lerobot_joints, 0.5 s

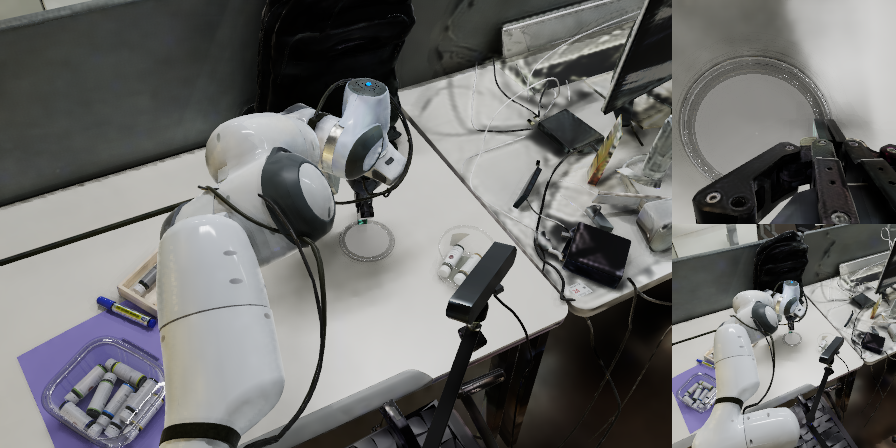R joints -12 69 -35 -70 42 127 55, 598 -443 22, 1 -1 -100, 94 -35 1, 0. Camera -171 6 1002, 59 -30 -75, -44 -90 0
{"j1.pos": -12.5, "j2.pos": 69.4, "j3.pos": -34.9, "j4.pos": -70.0, "j5.pos": 42.4, "j6.pos": 126.5, "j7.pos": 54.7, "grip.pos": 0}

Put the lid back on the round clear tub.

{"j1.pos": -12.3, "j2.pos": 68.2, "j3.pos": -35.4, "j4.pos": -70.1, "j5.pos": 41.8, "j6.pos": 124.6, "j7.pos": 54.8, "grip.pos": 27}
